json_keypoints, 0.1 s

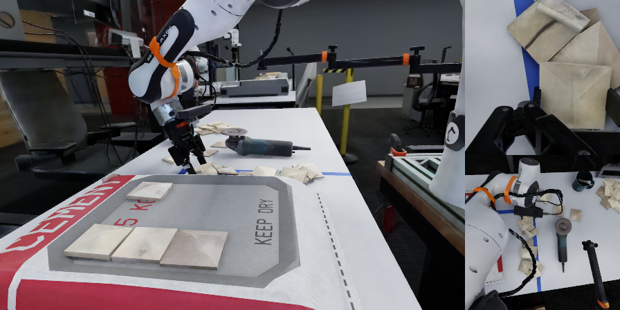R 594 -242 17, -41 7 -91, 19 98 -1, 69. Camera 307 488 310, 22 -92 -31, -97 -22 -6
{"arm": {"points": [644.1, -250.5, 126.2, 586.1, -285.5, 17.7, 602.8, -198.4, 16.9]}}

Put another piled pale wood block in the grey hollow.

{"arm": {"points": [643.1, -249.4, 138.0, 587.0, -274.2, 29.3, 599.8, -207.1, 28.8]}}
